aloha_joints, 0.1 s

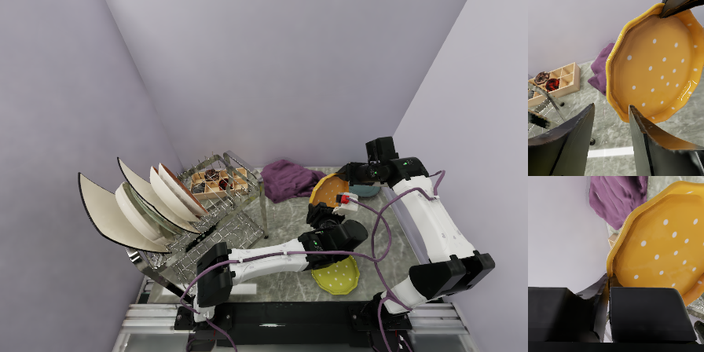R joints 9 92 105 -65 -3 101, 397 -195 330, 61 16 -77, -79 8 -61, 4. L joints -75 108 94 -5 -74 0, 275 -94 306, 100 0 -9, -3 -95 -31, 44. Camera -101 72 880, 67 2 -74, 0 -100 -3
[-1.304, 1.890, 1.636, -0.079, -1.287, -0.001, 0.50, 0.156, 1.604, 1.835, -1.132, -0.054, 1.771, 0.05]

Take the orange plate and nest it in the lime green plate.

[-1.304, 1.890, 1.636, -0.082, -1.287, 0.000, 0.50, 0.155, 1.594, 1.834, -1.125, -0.052, 1.764, 0.00]
